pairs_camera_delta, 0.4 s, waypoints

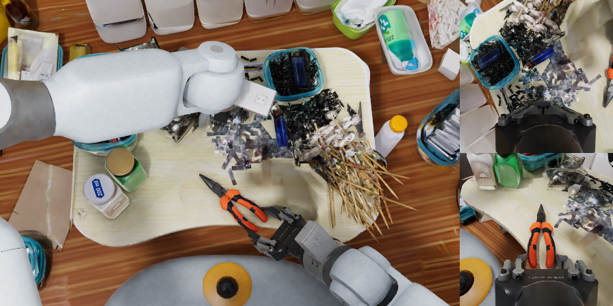R 51 133 1247, -55 -22 81, 63 -74 22, 51. L 12 -90 1206, 13 7 99, -36 93 -2, 0. Camera 1246, 0 -29 -96

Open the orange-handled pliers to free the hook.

R: position x=+0 y=+0 z=+0 rotation rx=-0.1 ry=-0.2 rz=-0.1 grip=+22 | L: position x=+46 y=-34 z=+8 rotation rx=+7.1 ry=+4.3 rz=-6.7 grip=-1
